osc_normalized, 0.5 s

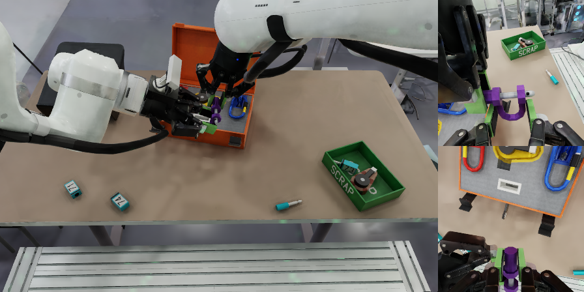R 461 -4 195, 0 26 -97, -1 -97 -26, 17. L 424 8 168, 0 -91 -42, -100 0 0, 39. Camera -135 12 713, 66 -3 -75, -2 -100 2

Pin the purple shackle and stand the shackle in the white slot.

[0.002, 0.000, 0.001, 0.001, 0.001, -0.001, 0.99, 0.004, 0.001, -0.003, 0.000, 0.000, 0.000, -0.32]
